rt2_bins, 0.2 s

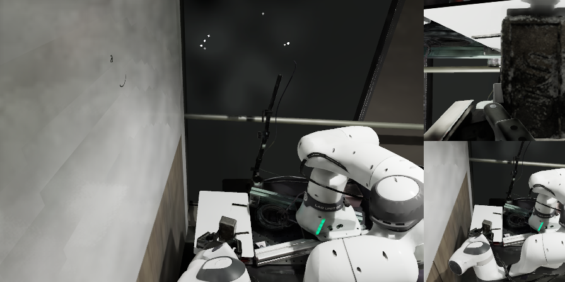R 335 135 119, -29 -88 -39, 95 -31 -1, 50. Camera 362 741 893, 3 -83 -56, -100 -3 0

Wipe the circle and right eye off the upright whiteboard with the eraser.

0 128 128 128 128 128 128 170
